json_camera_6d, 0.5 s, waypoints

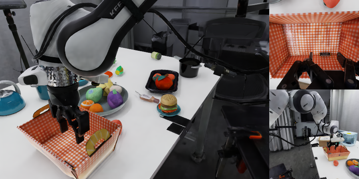R -176 129 521, -1 90 44, 80 27 -53, 68. Camera 458, -3 -87 -49
{"arm": {"position": [-0.176, 0.129, 0.521], "rotation": [0.600, -0.343, 0.723, 0.800, 0.274, -0.534], "gripper": 0.068}}

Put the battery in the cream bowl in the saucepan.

{"arm": {"position": [-0.187, 0.169, 0.508], "rotation": [0.593, -0.333, 0.733, 0.805, 0.244, -0.540], "gripper": 0.068}}
